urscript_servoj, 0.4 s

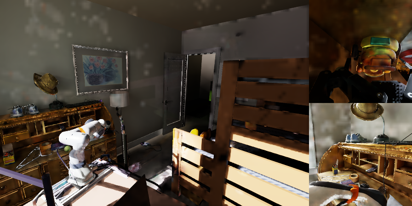R joints -73 87 43 -49 1 170 -59, 572 -726 45, 70 -37 -61, 47 88 0, 83. Camera -1104 565 919, 52 -83 -23, -85 -53 0
servoj([-1.2777, 1.5207, 0.7490, -0.8497, 0.0211, 2.9623, -1.0285])
rq_move(0)

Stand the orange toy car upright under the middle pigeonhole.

servoj([-1.2268, 1.5435, 0.7237, -0.7630, 0.0163, 2.9175, -1.0073])
rq_move(1)
